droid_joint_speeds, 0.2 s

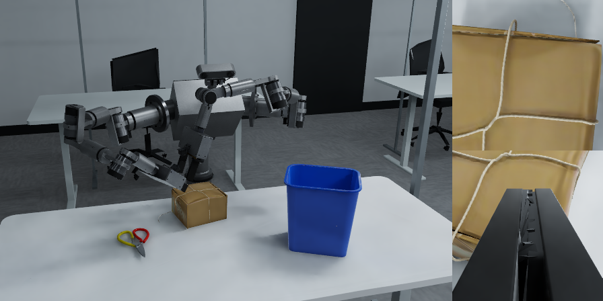R joints 62 38 -20 -59 149 88 -93, 670 -205 164, -40 65 -64, 85 52 0, 0. L joints 116 -107 -154 -45 -118 61 -8, 589 -180 182, 10 -36 -93, -96 -28 0, 72. Base. Camera 2205 -491 870, -90 26 -34, 28 96 0

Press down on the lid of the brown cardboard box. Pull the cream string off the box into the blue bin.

[0.00, 0.00, 0.00, 0.00, 0.00, 0.00, 0.00, 1.00, 0.00, 0.00, 0.00, 0.00, 0.00, 0.00, 0.00, 0.00, 0.047, -0.003, 0.00]
